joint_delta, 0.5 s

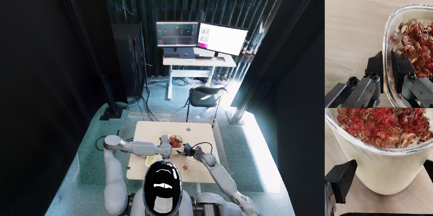R joints -55 38 7 106 36 -24 -26, 503 -128 85, 56 66 -50, 77 -64 1, 82. L joints -22 -68 72 -107 -129 -14 -77, 532 -16 119, 66 -5 -75, 11 -98 16, 14. Camera -127 -5 1262, 68 3 -73, 5 -100 0

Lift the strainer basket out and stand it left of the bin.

R501501499500500500501499 L487501513500486496512486
